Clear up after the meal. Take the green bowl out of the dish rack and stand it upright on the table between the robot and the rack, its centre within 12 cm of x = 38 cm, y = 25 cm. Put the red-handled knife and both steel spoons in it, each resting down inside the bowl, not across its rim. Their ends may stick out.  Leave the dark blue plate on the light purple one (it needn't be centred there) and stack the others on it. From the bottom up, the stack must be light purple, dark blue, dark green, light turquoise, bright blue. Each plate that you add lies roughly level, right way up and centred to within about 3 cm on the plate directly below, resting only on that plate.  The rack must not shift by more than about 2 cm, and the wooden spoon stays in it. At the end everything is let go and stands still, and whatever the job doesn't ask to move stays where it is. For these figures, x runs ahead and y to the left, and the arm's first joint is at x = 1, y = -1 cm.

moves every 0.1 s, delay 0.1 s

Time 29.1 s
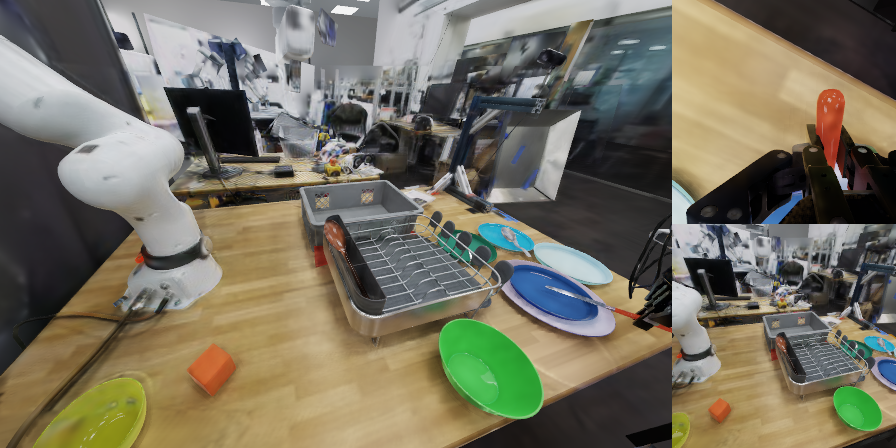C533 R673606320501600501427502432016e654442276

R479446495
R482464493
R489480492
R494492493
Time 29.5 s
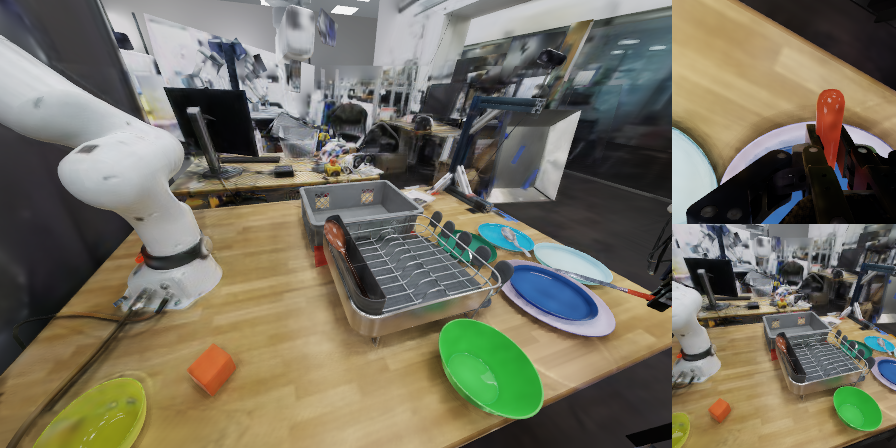C533 R669592321500600502428502431016e649433263

R498498494497502500490
R498500497497501500490
R498499498
R497499500
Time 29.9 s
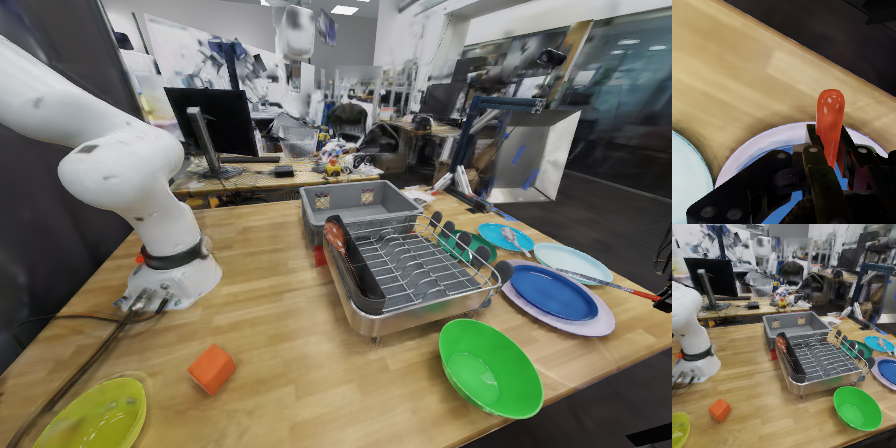C533 R668591319500600501427501432016e649431261

R498499502
R499498503
R500499503
R501499503
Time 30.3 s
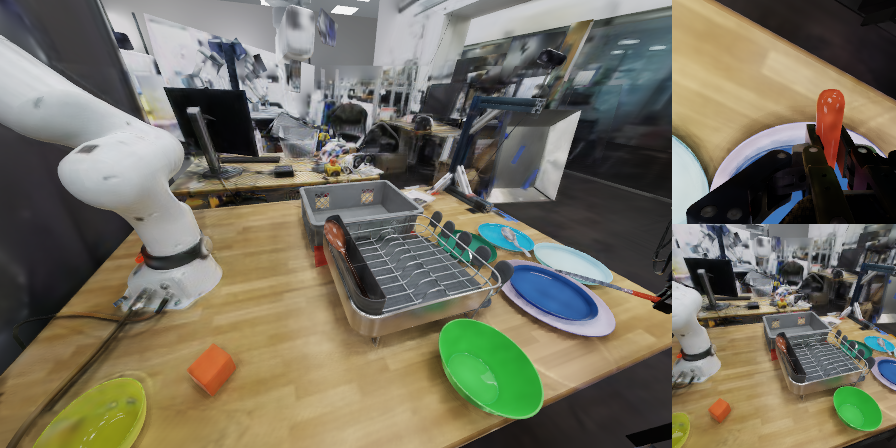C533 R668591318500600500427500432016e649431260

R501500502
hold
hold
hold
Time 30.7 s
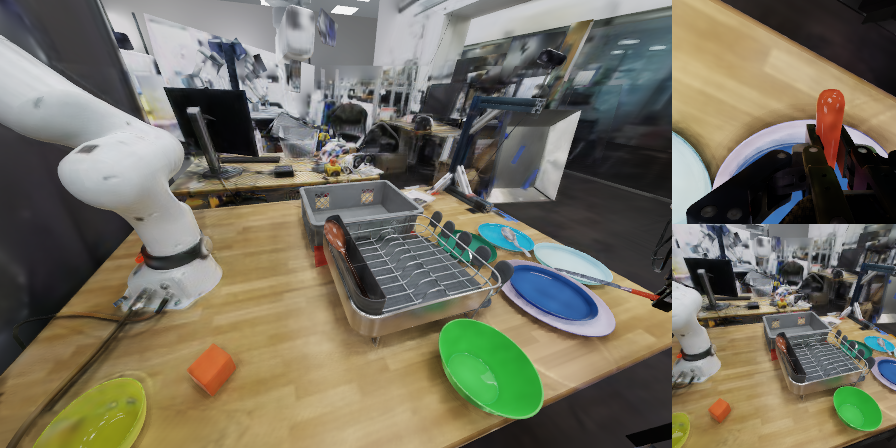C533 R668591319500600500427500432016e648431260

hold
R488498493499501498490
R475495486497502497490
R473494485498502498490
R466491481498502498490
R463488477497502498490
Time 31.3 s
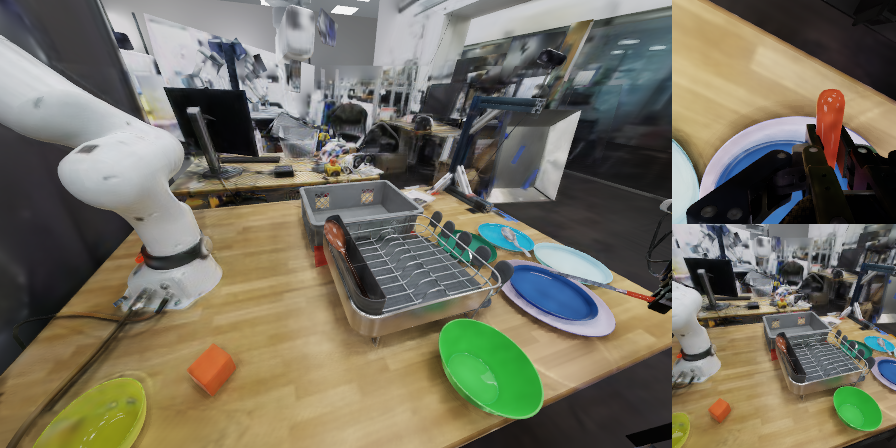C533 R662590317503600497426500433016e646430258

R460485474496503498490
R466486478498502499490
R465485478498502499490
R465485477497503498490
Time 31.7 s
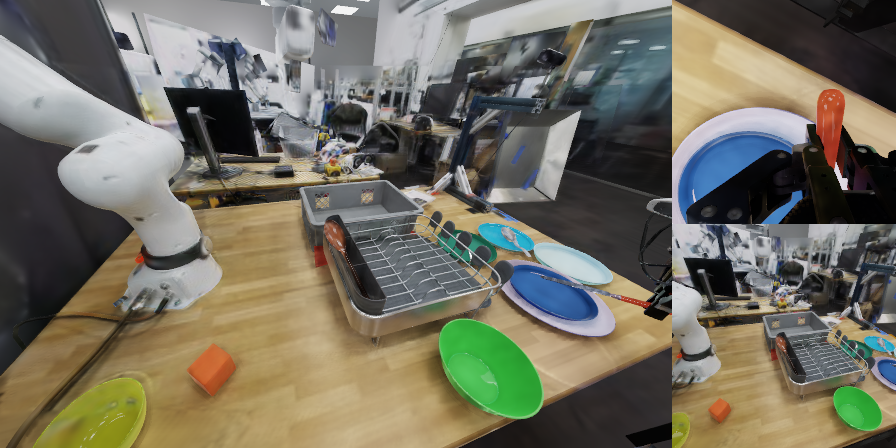C533 R652587312506600493425500434016e645428252

R461485475497503498490
R466487479498502498490
R464487479498502498490
R462487477497502498490
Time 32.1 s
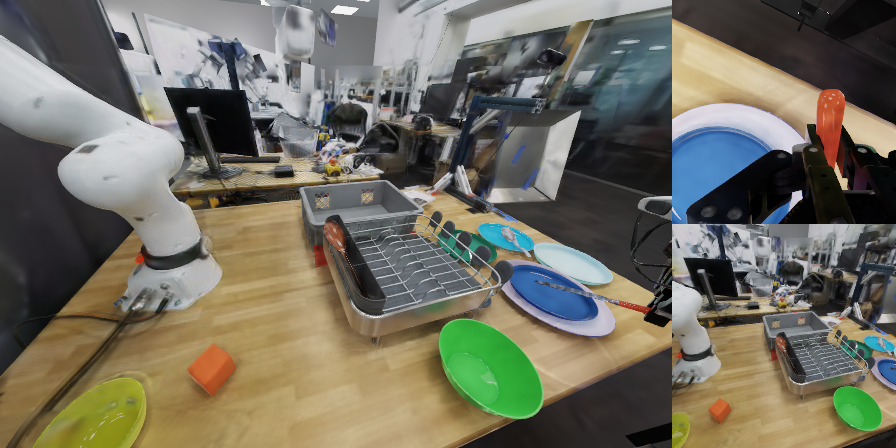C533 R642584306509599489424500435016e645426246

R458487475496503498490
R465489479497502499490
R464490479497502498490
R462490478497503498490
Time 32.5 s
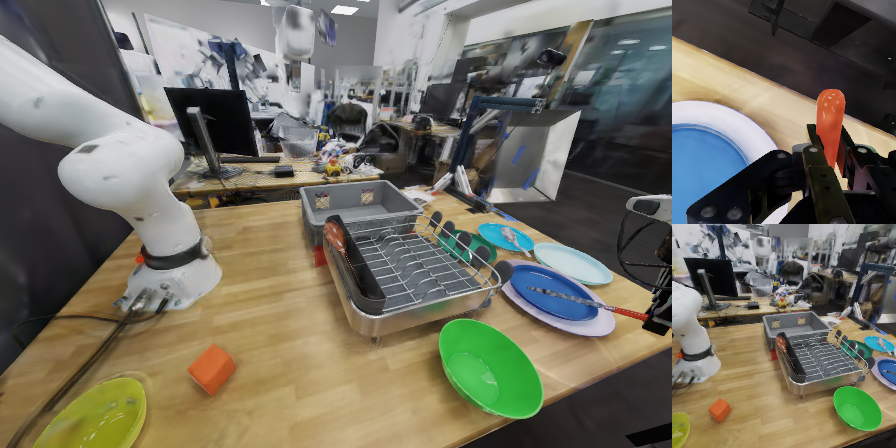C533 R632581301512598485423500437016e645425242

R456489476496503498490
R462491481497503499490
R460492481497503499490
R459493480496503498490
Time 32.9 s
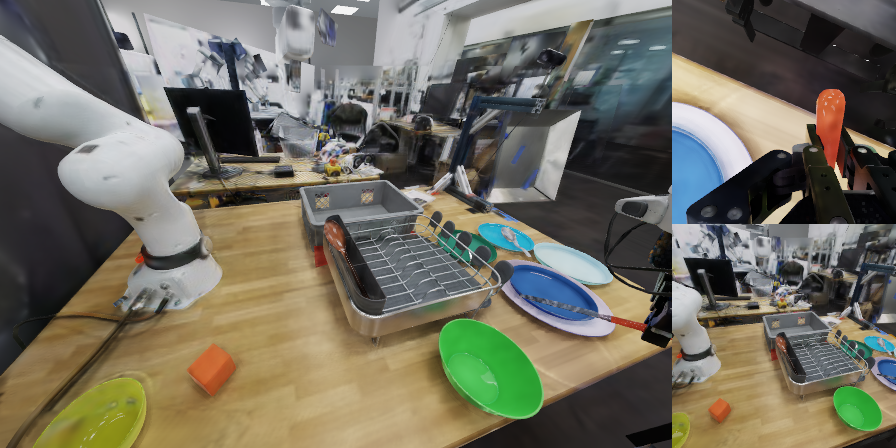C533 R622578295515597482422500438016e644424239

R454494477495503498490
R461495481496503499490
R460498481496503498490
R459501480495503498490
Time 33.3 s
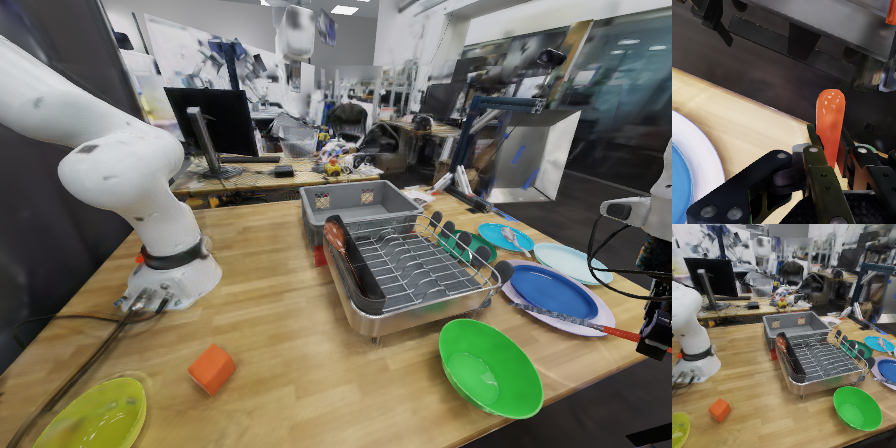C533 R611576289517596478421500439016e642424238

R454503478494504497490
R460505482495503498490
R460511481495503497490
R459515480494503497490
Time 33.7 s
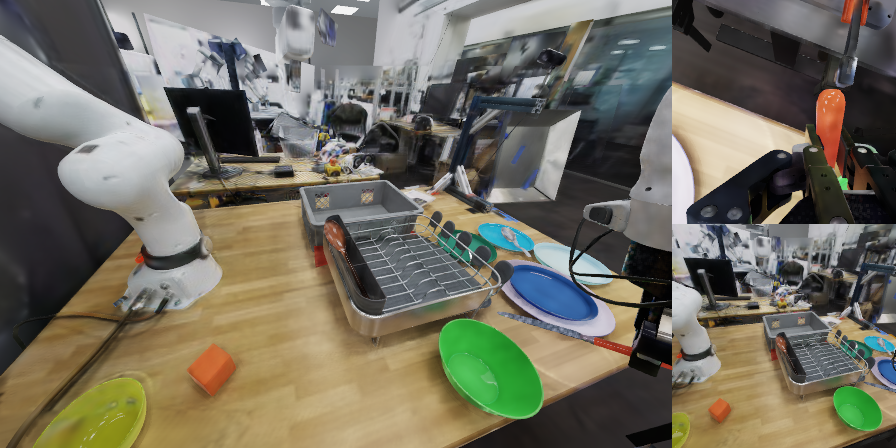C533 R601575284519595475419500441016e638425238

R455518477493503496490
R462517482494503497490
R463524483494503497490
R467529485494503497490
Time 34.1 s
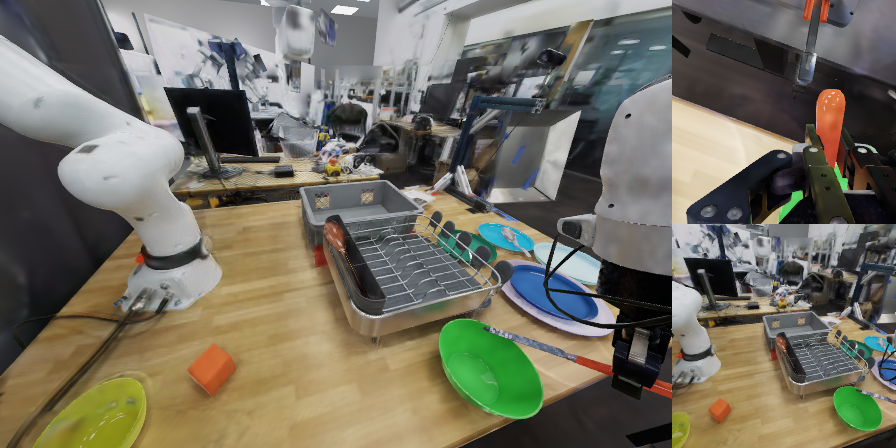C533 R591577279521593471419501442016e631427242

R471529486495503497490
R477532488495503497490
R482531491496503498490
R486530494497503499490
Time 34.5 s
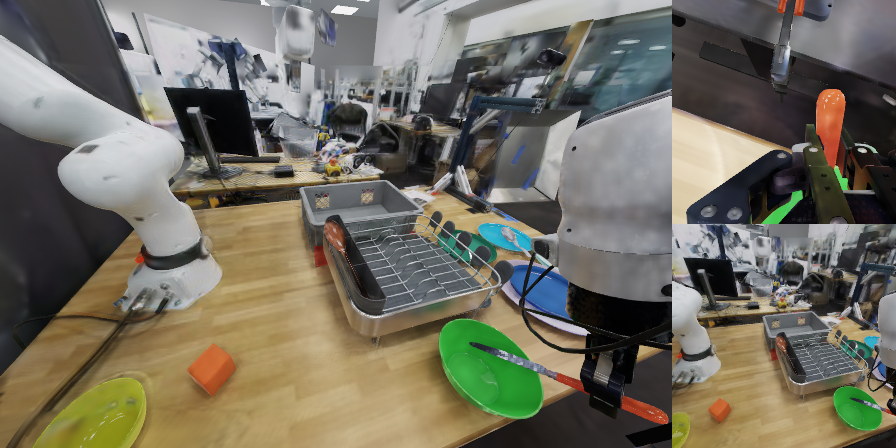C533 R585583276524591467418501443016e624430246

R488528495498503500490
R488525496
R489520496
R489518496
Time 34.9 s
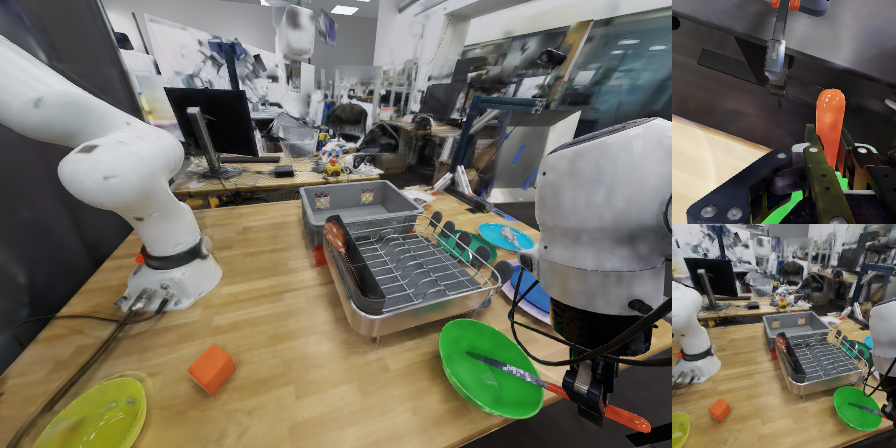C533 R585588275526590465417502444016e619433250

R489518496
R489519496
R490521496
R490519496
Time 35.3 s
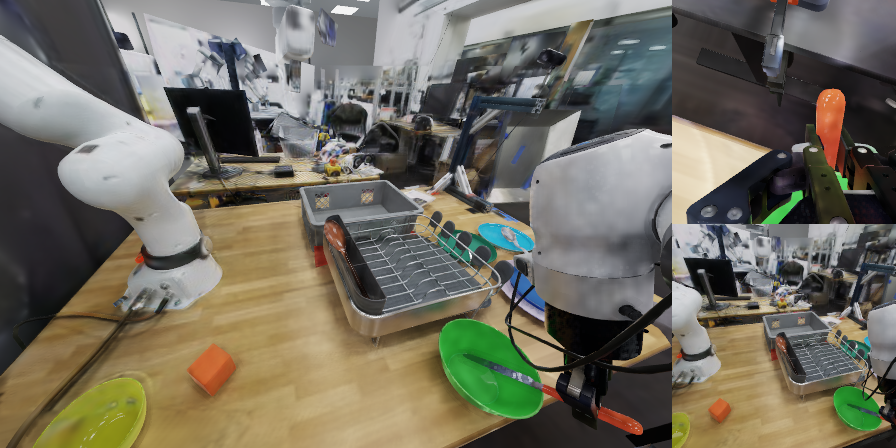C533 R584591275526590465417502444016e617434251

R490517496
R490514496
R490512496
R491511496
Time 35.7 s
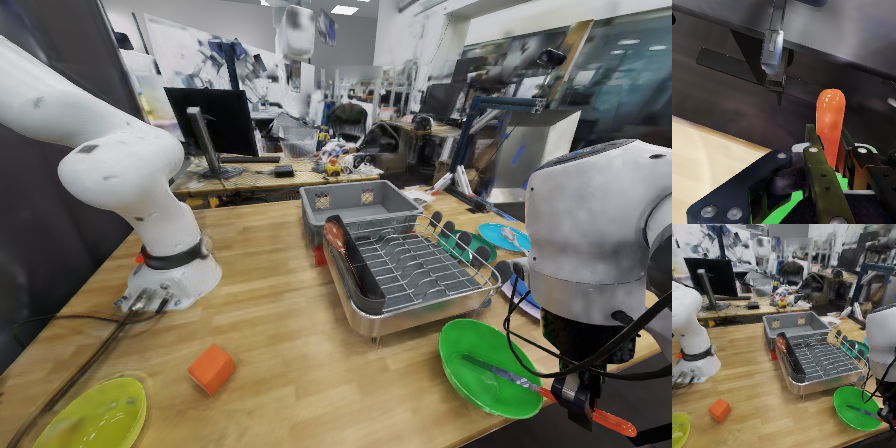C533 R584592275526590465417502444016e616435253

R491510496
R493509496
R496507498
R498504499
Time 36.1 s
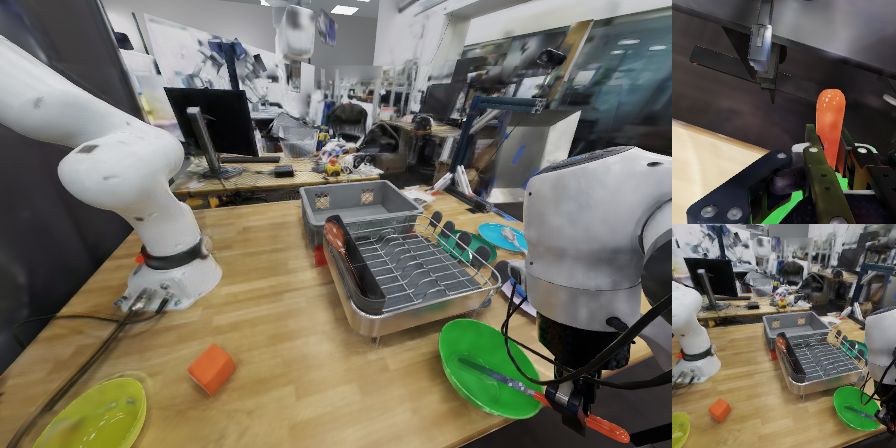C533 R582594274524590465416501445016e615436253

hold
hold
R500498501
R501498500
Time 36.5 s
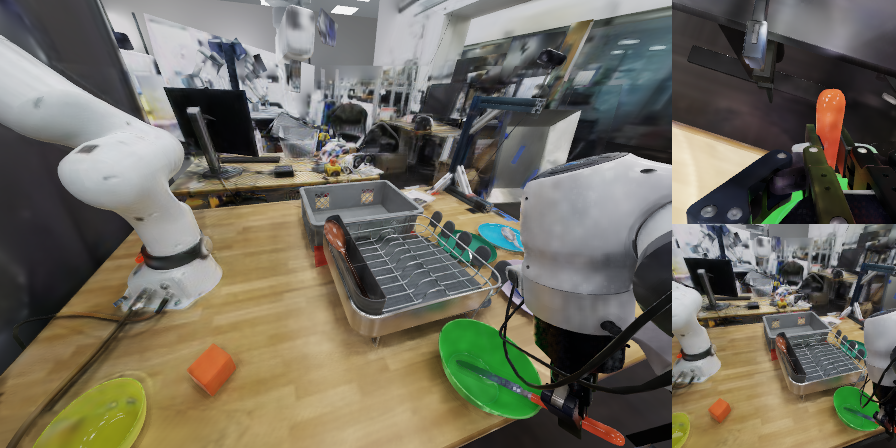C533 R582595274524590465416501445016e614437254

R501498500
R501498500
R501498500
R501498500
R501498500
R501498500
R501498500499500500514
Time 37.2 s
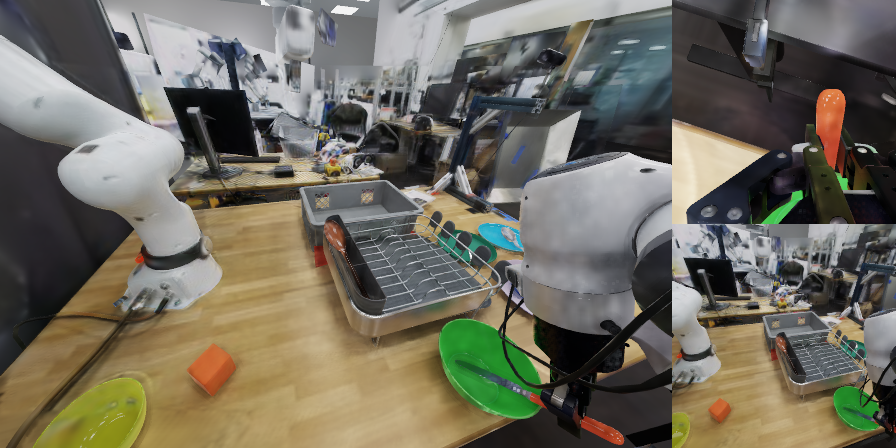C533 R582595274524590465416500445016e614437254

R501498500499500500512
R501498499499500500512
R501498499
R500498499
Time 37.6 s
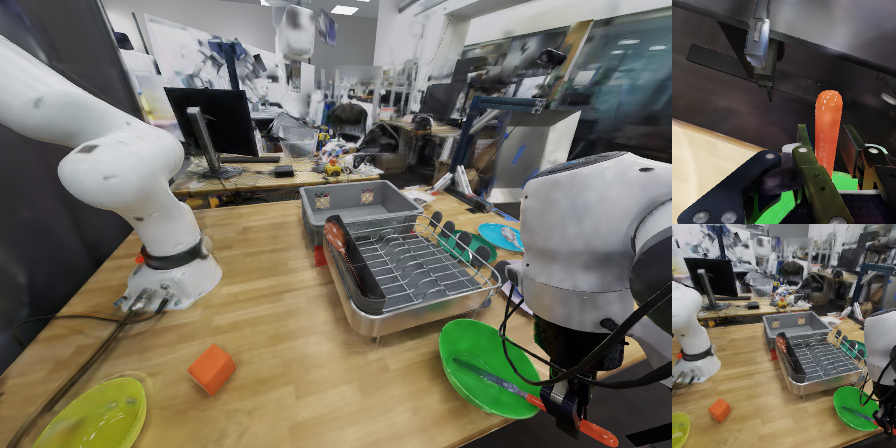C533 R582595275523590464416500445028e614437254

R500498498
R500499498
R501499498
hold
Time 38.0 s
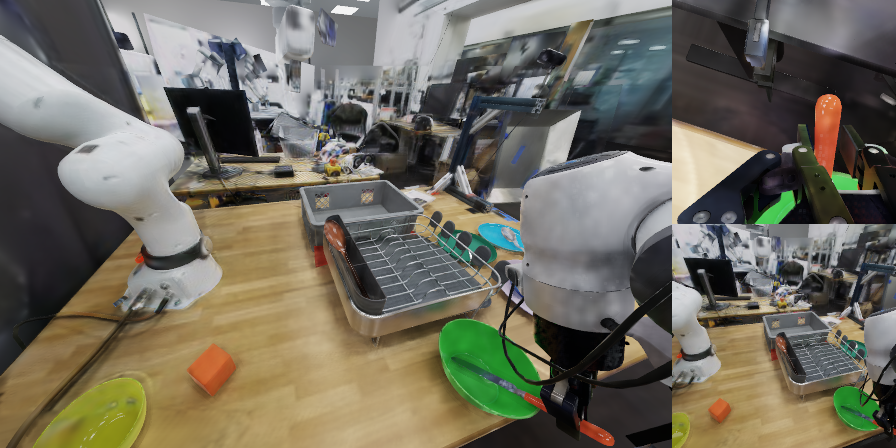C533 R582595274523590464416500445028e614437254

hold
hold
R499487503
R497475505501501500500
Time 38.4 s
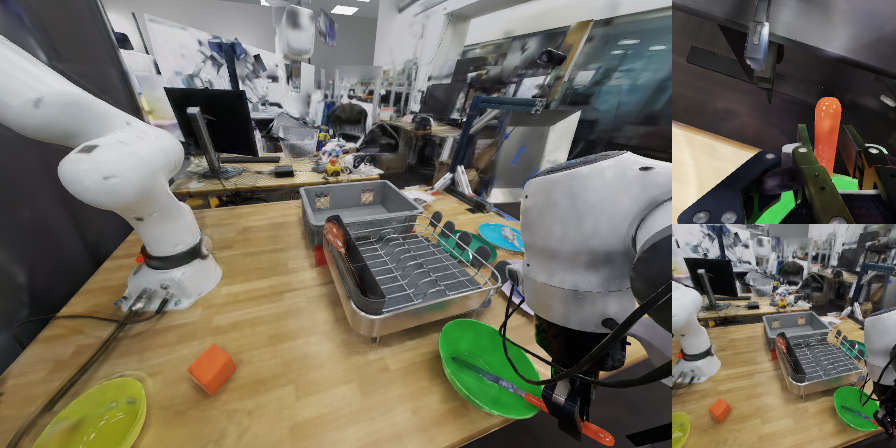C533 R582595274524590464416500445028e615436254

R499464515503503500500
R502458523505506501500
R510461533506508500500
R516466539507509499500
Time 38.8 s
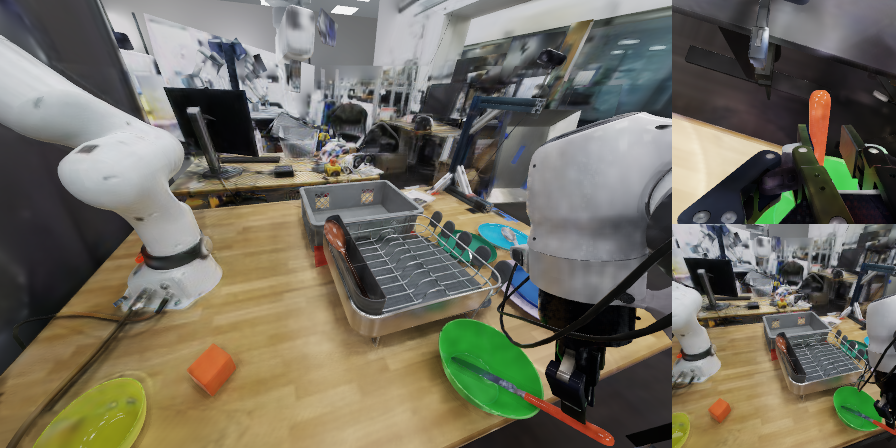C533 R581586278521591464415498447028e620433250

R521472542507509499500
R517483531506506498500
R517488532506506497500
R517491535506506497500
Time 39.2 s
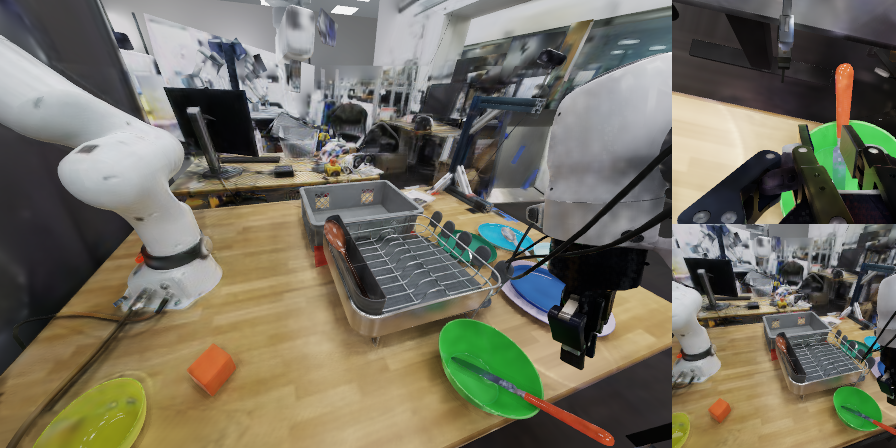C533 R585577288516593466411499454028e627429248

R519490541506508497500
R516493533505506497500
R517493536505507497500
R518494538506507498500
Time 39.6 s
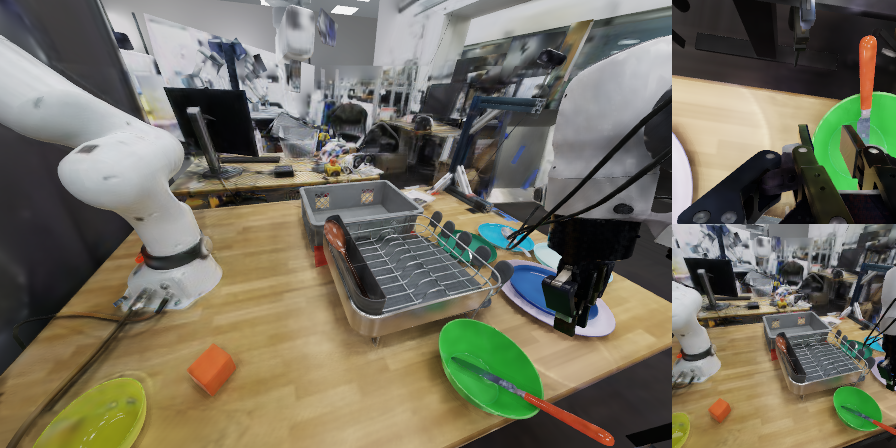C533 R589574298513594469408500460028e630429248

R520495544506508498500
R517497535505506497500
R517499538505506497500
R517502540506506497500
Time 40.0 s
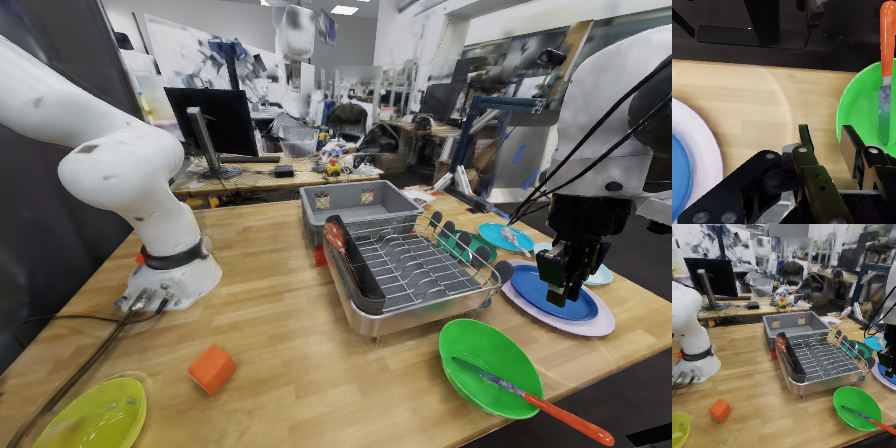C533 R594572308510595471405500467028e631429250

R519504546506507497500
R516506538505505497500
R516510541505505497500
R516513545506505497500
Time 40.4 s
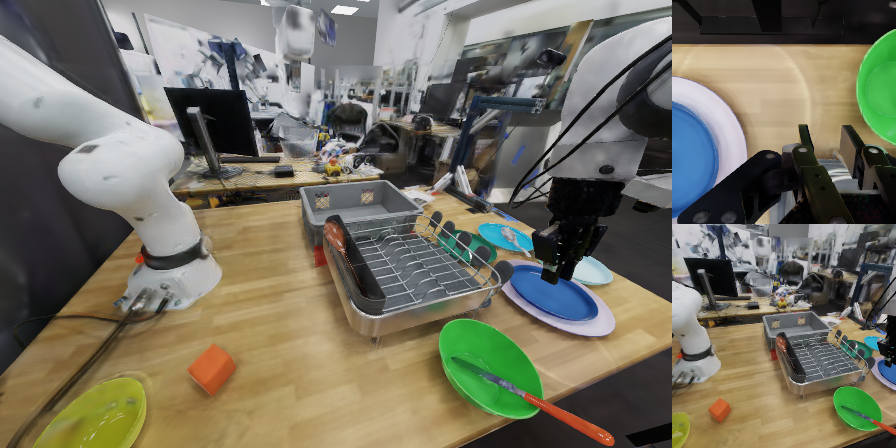C533 R598569317508596474403501474028e632429252

R518515552506506497500
R514515543506504497500
R514518545506505497500
R513520547506505498500
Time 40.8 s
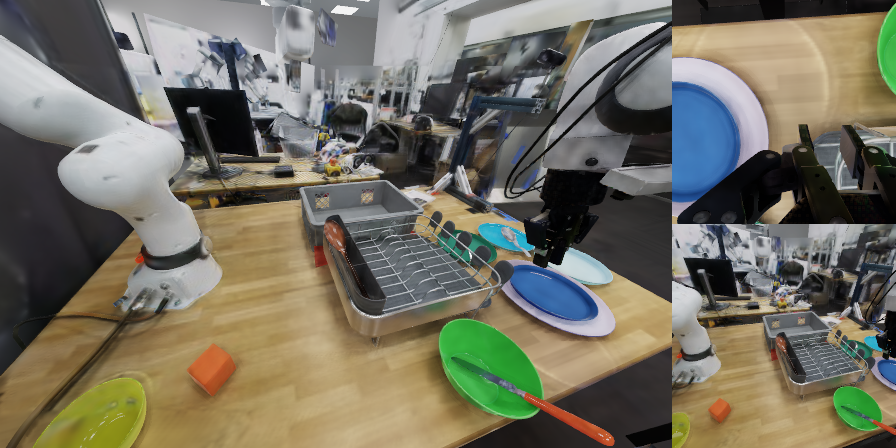C533 R603570327506597477402502480028e632431256

R514522553507506498500
R511520543506505498500
R510523544506506499500
R508526546506506499500
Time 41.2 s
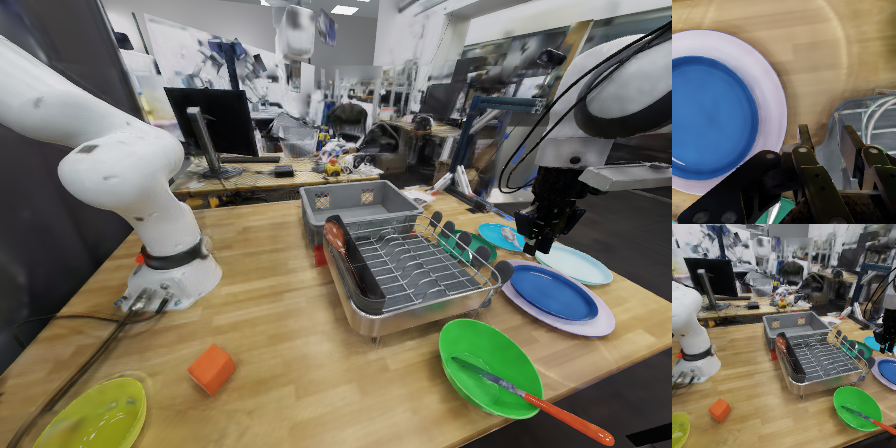C533 R607572338506598481401503486028e630434261

R509528552507507500500
R508525543505505499500
R508528544505505499500
R507530546506506499500
